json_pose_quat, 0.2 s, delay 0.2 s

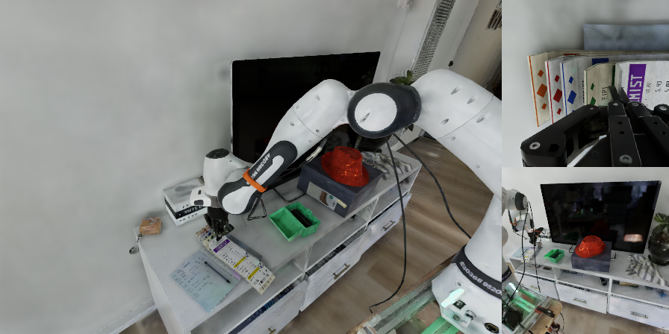R 433 -534 43, 2 2 -100, -40 92 1, 2. Camera 644 51 731, -42 -74 -53, -89 46 5
{"arm": {"position": [0.433, -0.534, 0.043], "rotation": [0.012, -0.205, 0.979, 0.009], "gripper": 0.002}}

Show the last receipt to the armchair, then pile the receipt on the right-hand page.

{"arm": {"position": [0.432, -0.541, 0.040], "rotation": [-0.001, -0.214, 0.977, 0.003], "gripper": 0.017}}
